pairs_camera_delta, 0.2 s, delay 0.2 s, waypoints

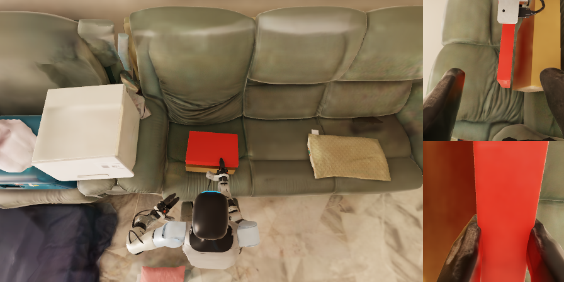R 56 119 1214, -7 -80 59, 6 -60 -80, 31. L -186 289 1084, 73 -62 30, 5 49 87, 69. Camera 1797, 1 -33 -95

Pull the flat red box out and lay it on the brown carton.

R: position x=-3 y=-3 z=+7 rotation rx=-0.3 ry=-0.2 rz=+0.3 grip=-31 | L: position x=+0 y=+0 z=+0 rotation rx=+0.1 ry=+0.0 rz=-0.1 grip=+1
